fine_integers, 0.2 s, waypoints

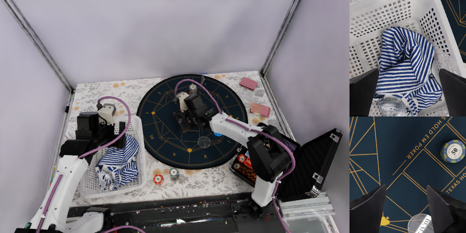R 397 -61 91, 56 36 -74, 54 -84 -1, 60. L 306 245 185, 67 -22 -71, -28 -96 3, 88. Camera -101 15 930, 54 -3 -84, -9 -100 -2
39658,-6078,9076,-26450,-7728,-10087,5954,30556,24476,18514,27595,-3748,11255,8794

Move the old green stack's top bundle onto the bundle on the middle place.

31528,-2703,10237,-24493,-11035,-9319,6018,30572,24482,18542,27591,-3744,11270,8800
